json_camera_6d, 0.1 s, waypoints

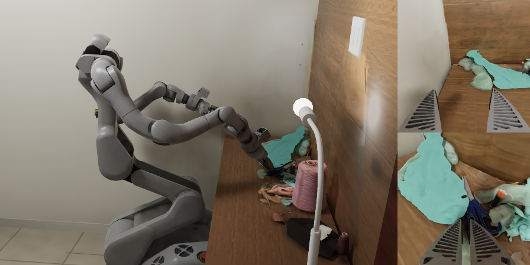R 331 165 1821, 53 59 61, 57 29 -77, 16. L 158 -84 2145, 91 39 12, -3 37 -93, 118. Base. Camera 805, 0 -94 -34
{"right": {"position": [0.331, 0.165, 1.821], "rotation": [0.632, -0.753, 0.183, 0.568, 0.290, -0.770], "gripper": 0.016}, "left": {"position": [0.158, -0.084, 2.145], "rotation": [0.404, -0.845, -0.351, -0.032, 0.371, -0.928], "gripper": 0.118}, "base": [0.000, 0.000, 0.000]}

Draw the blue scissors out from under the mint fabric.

{"right": {"position": [0.331, 0.170, 1.819], "rotation": [0.634, -0.752, 0.181, 0.567, 0.294, -0.769], "gripper": 0.016}, "left": {"position": [0.159, -0.084, 2.146], "rotation": [0.405, -0.844, -0.351, -0.027, 0.373, -0.928], "gripper": 0.118}, "base": [0.000, 0.000, 0.000]}
